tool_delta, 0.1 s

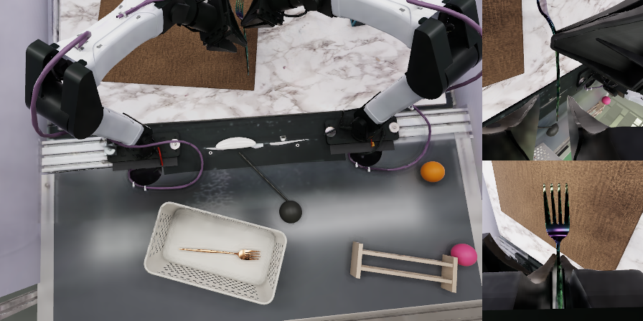R 12 714 455, -68 68 27, 72 69 5, 4. L -13 705 390, 66 74 16, 73 -67 10, 33. Camera 849, 0 99 14, 100 0 0

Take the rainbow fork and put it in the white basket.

R500500500500500500496 L505509510496503500500
